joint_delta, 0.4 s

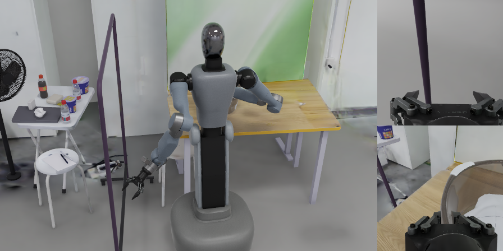R joints -43 49 -21 129 63 -41 44, 437 -11 137, 69 40 -60, 50 -86 0, 20. L joints 138 -85 -52 -101 -94 -40 -41, -326 571 -50, -41 71 -57, 86 50 0, 102. Camera -2485 587 1732, 84 -15 -52, -17 -98 0

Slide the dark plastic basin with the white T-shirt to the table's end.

R625657387394552503615480 L500500500500500500500501
